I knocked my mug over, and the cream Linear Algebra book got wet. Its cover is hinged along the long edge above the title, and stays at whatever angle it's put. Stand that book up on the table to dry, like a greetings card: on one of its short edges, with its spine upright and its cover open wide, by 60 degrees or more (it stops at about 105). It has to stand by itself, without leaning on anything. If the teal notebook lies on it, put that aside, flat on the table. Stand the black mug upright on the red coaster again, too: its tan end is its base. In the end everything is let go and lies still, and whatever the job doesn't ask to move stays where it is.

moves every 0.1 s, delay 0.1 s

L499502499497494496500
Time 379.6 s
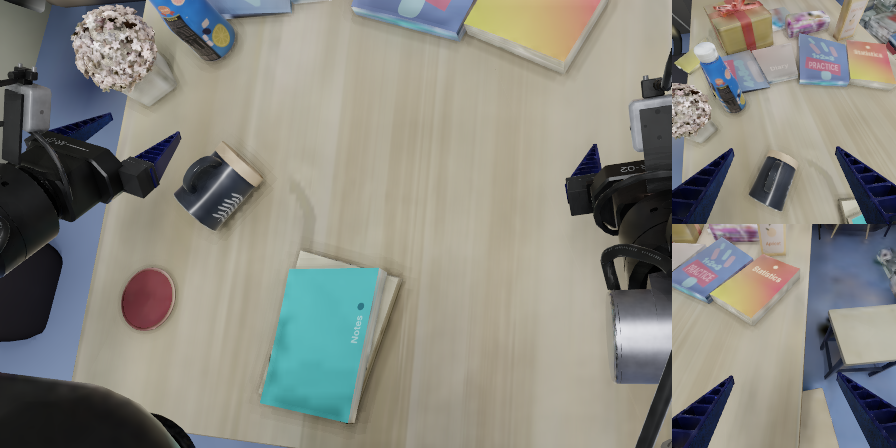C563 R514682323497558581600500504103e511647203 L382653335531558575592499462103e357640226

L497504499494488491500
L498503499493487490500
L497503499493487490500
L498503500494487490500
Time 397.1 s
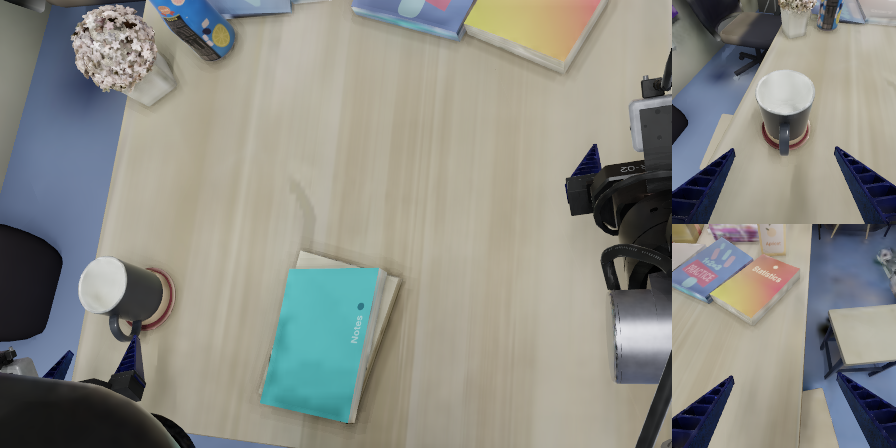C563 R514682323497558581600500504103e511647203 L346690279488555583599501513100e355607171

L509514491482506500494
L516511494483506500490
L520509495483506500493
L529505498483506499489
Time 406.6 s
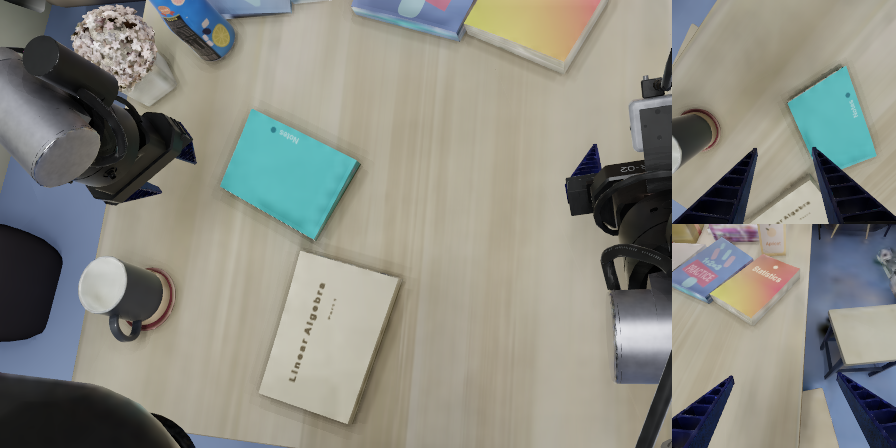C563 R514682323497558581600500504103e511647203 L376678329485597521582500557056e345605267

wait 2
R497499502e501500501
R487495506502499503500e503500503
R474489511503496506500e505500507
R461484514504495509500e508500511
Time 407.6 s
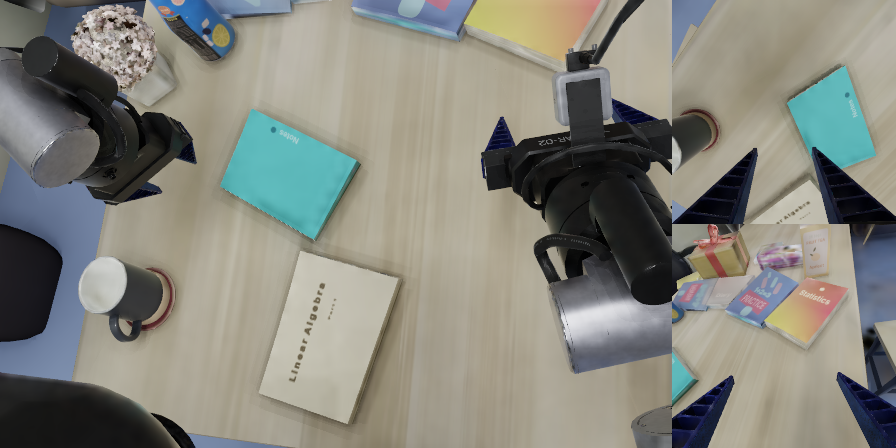C563 R488672331476549584597522515103e516647209 L377678329485597521582500557056e345605267

R423480493498488517500e516495524
R424484485496488517500e517493525
R427491475493487516500e517491525
R432497466489487515500e517490525
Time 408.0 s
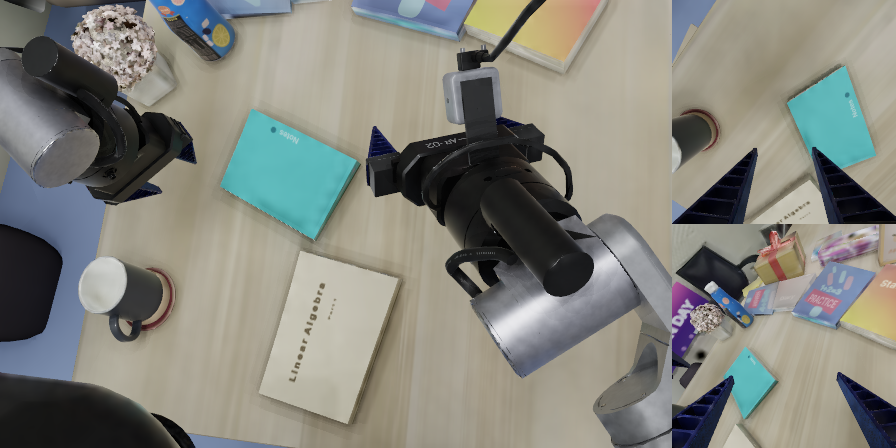C563 R456664327451542576584547528103e523644219 L377678329485597521582500557056e345605267

R441504460486489513500e517488525
R450510455484490511500e517486524
R460517452482491509500e517485523
R471521453481492507500e516484522
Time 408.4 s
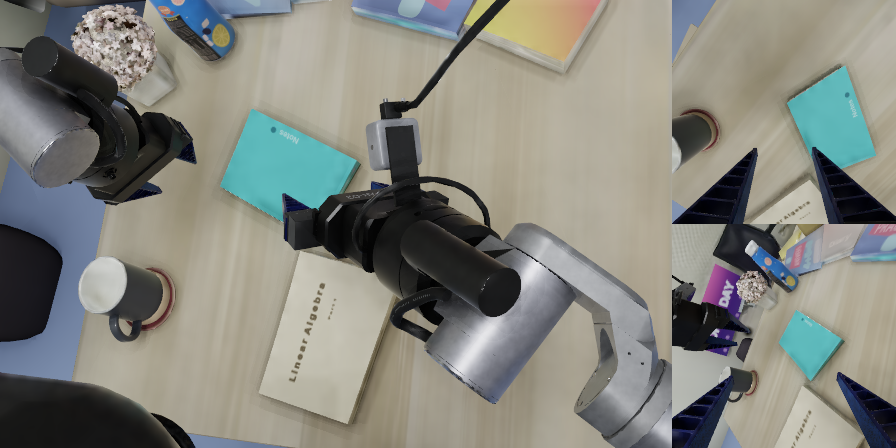C563 R432667310432544558567570526103e531639229 L377678329485597521582500557056e345605267

R482525453480494505500e516483520
R492527456480497502500e515483518
R499528459480498500500e513483516
R505526464481500499500e511484514
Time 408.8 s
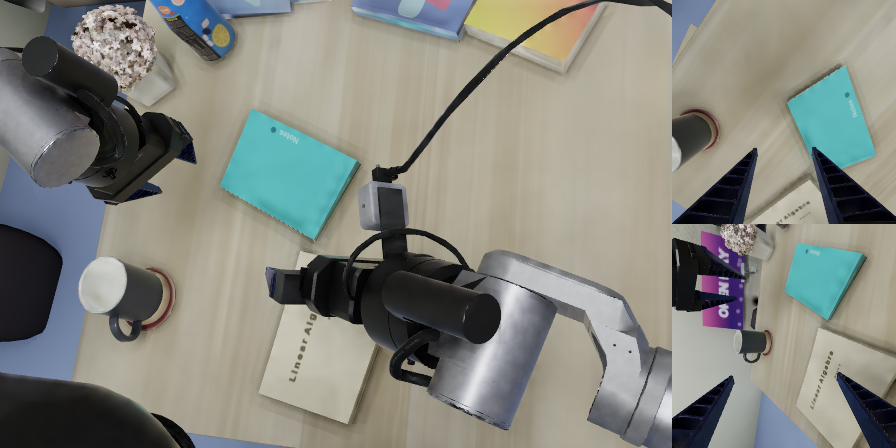C563 R424677291425553539560580506103e537632237 L377678329485597521582500557056e345605267

R510525471484501498500e510485512
R510521475486501498500e509487510
R511517481488502498500e507489508
R509512487492502498500e505492505
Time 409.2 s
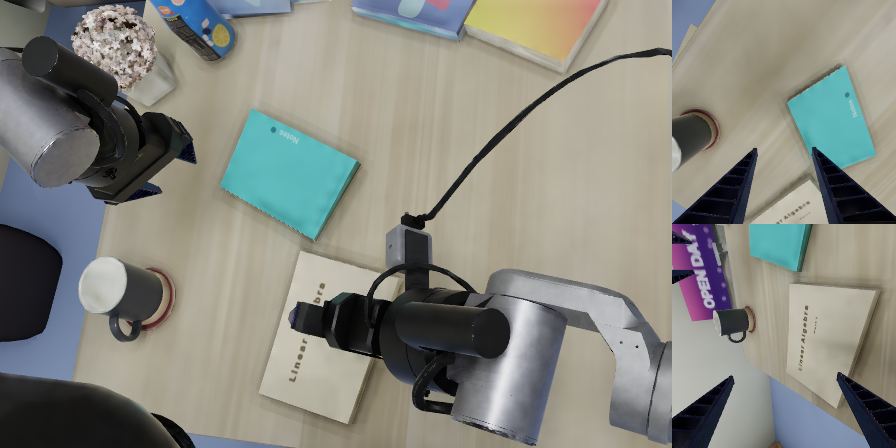C563 R427686280426561527560579488103e541627241 L377678329485597521582500557056e345605267

R506507493496501499500e503496503
R502502498e501498501
hold
hold
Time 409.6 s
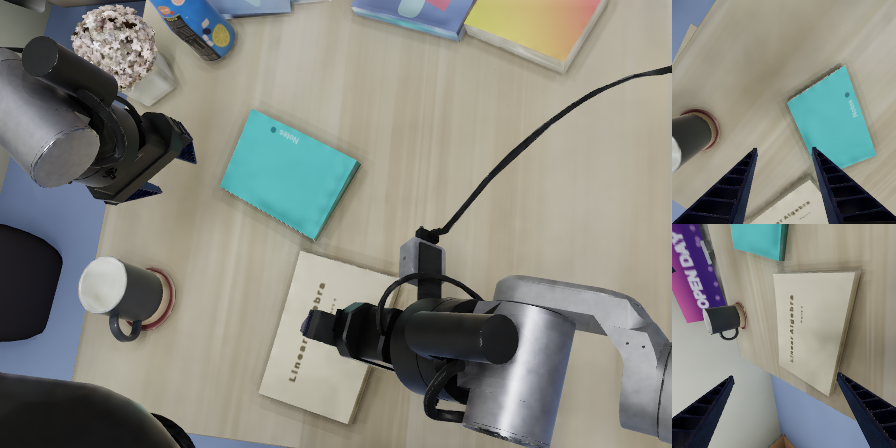C563 R429689276427564524561577481103e543625242 L377678329485597521582500557056e345605267

hold
hold
R501507500500500499482
R502514499500500499482
R501516498500500500472
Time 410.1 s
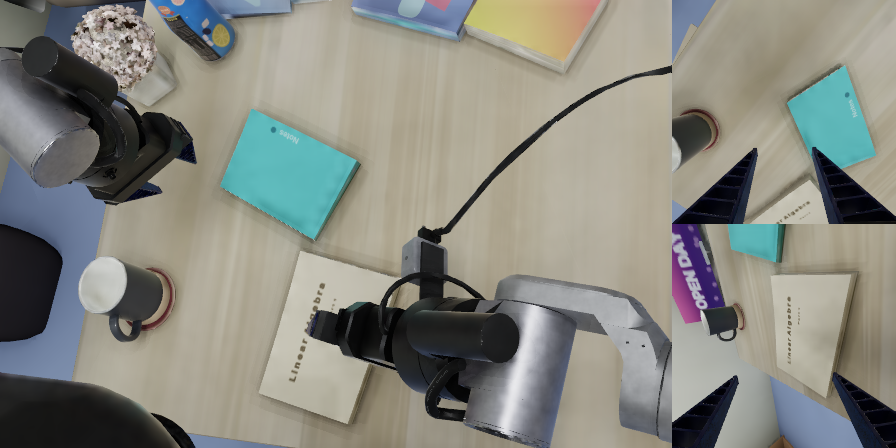C563 R430690277427564524561576481091e542625242 L377678329485597521582500557056e345605267

R501516498499500500480
R501516498499500500472
R501516499500500500480
R501510499500500500490
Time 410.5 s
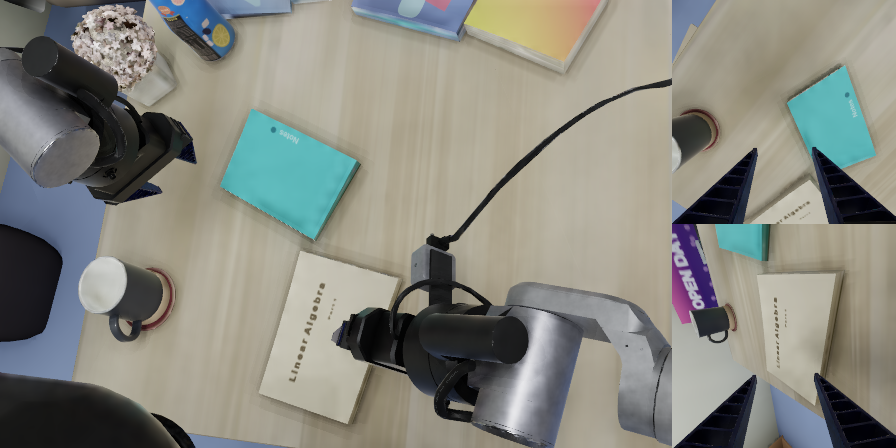C563 R430697276427564524561576481054e541626242 L377678329485597521582500557056e345605267

R501508498500500500490
R500509498500500500491
R500510497
R500508498
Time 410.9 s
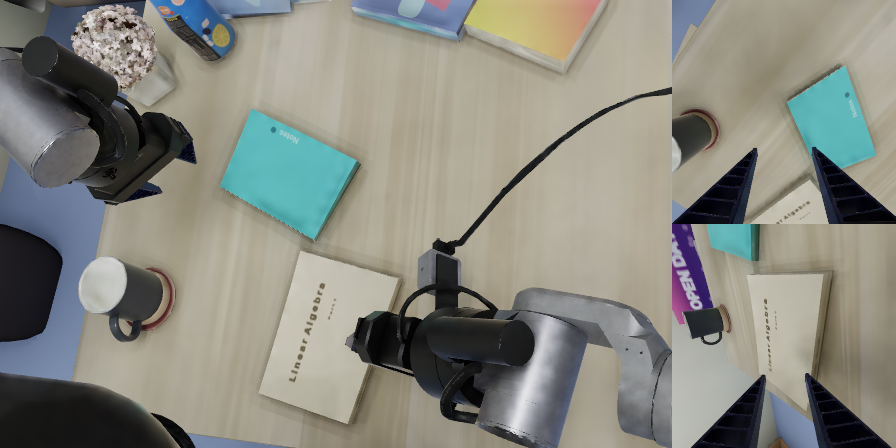C563 R431701276427565524562576481040e541627241 L377678329485597521582500557056e345605267

R500507499
R500507499
R499506499
R499505499
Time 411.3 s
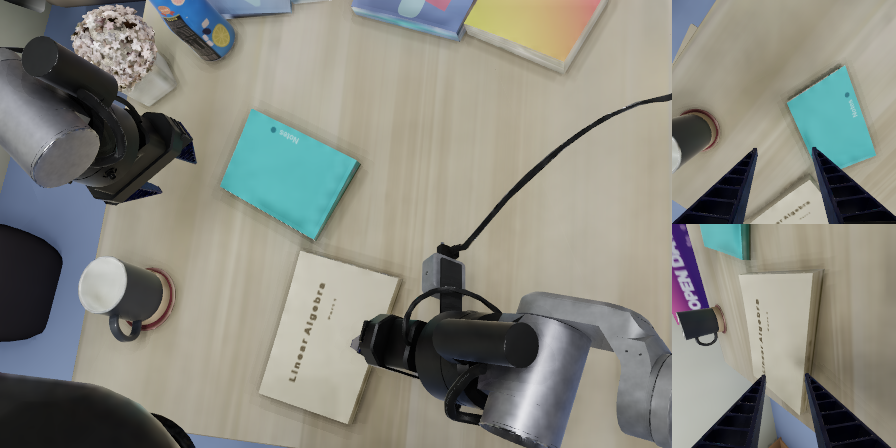C563 R431704276428565524562576481040e540628241 L377678329485597521582500557056e345605267

R499502499
hold
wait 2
R497507500
R494514501
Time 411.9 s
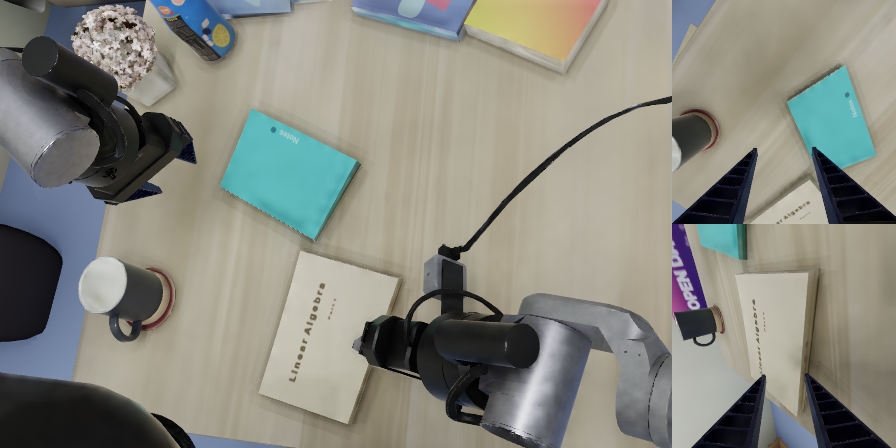C563 R431705276427565524562576481040e539628242 L377678329486597521582500557056e345605267

R493515501
R493511502
R492504503
R492499503
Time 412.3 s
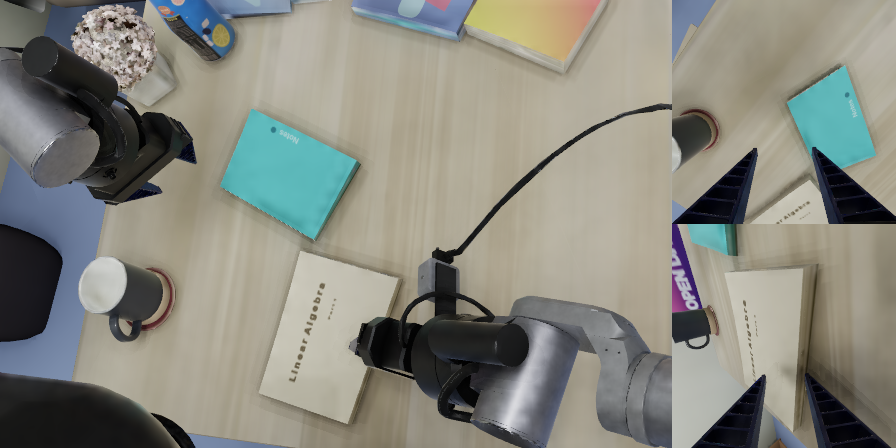C563 R428710276427565524562576481040e535630243 L377678329486597521582500557056e345605267

R494494502
R496491502
R496490502
R497491502
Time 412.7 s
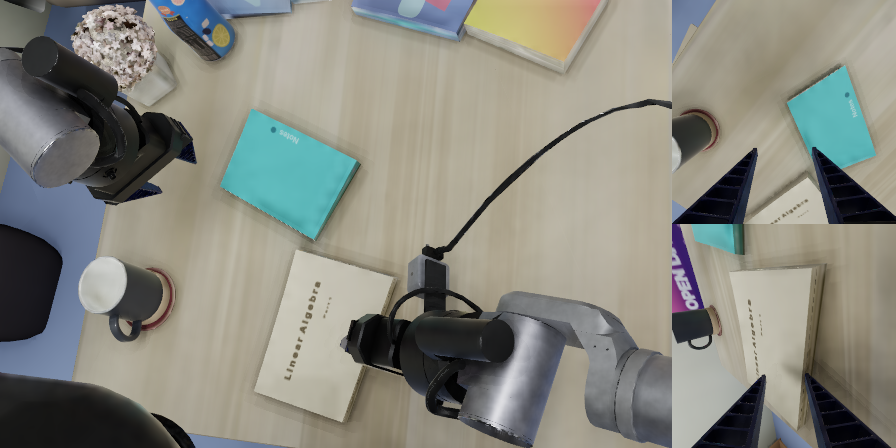C563 R426708277428565523562576481040e534631243 L377678329486597521582500557056e345605267

R497491501
R497491501
R503497500
R509504498
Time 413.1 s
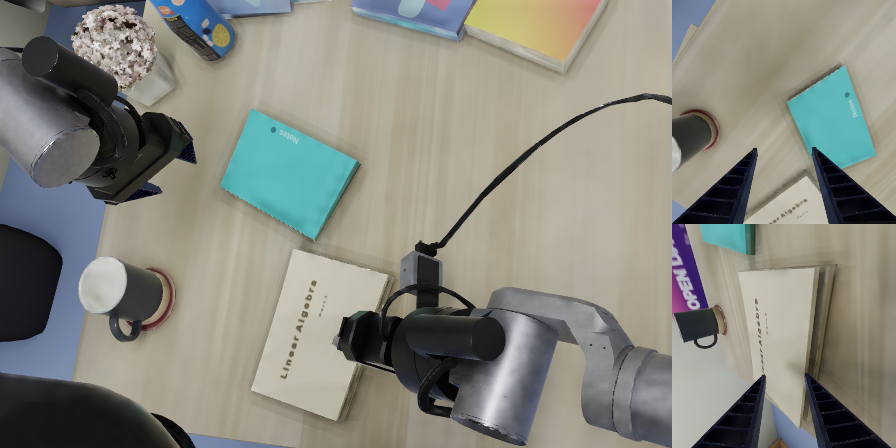C563 R425705277427565523562576481040e534631243 L377678329486597521582500557056e345605267

R508511497
R504515498
R495508501
R489500504
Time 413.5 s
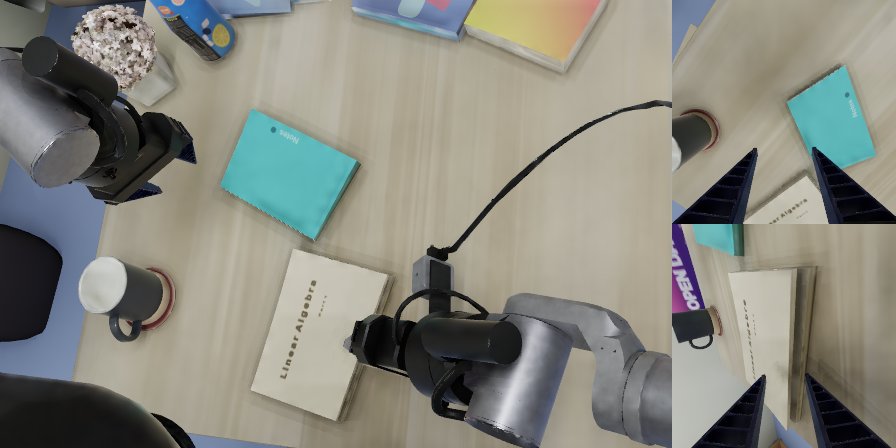C563 R427709277427565524562576480040e535630243 L377678329486597521582500557056e345605267

R486491507
R488488509
R489479517500499500493
R492474524500499499493
